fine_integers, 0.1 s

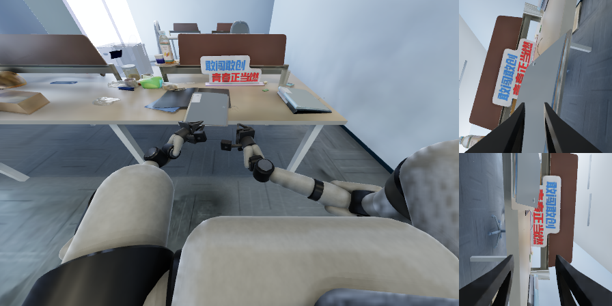R 558 18 31, 96 30 1, 0 -1 100, 41. L 589 195 36, 81 -58 -1, -15 -19 -97, 19. Base. Camera 64 62 383, 69 0 -72, 0 -100 0
55831,1767,3082,10514,14204,14333,4099,58867,19516,3620,-10937,16086,-18003,1942,0,0,0

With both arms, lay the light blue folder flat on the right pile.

56282,3950,2671,10508,14202,14257,4007,57648,21293,2512,-10210,16423,-17960,3380,0,0,3
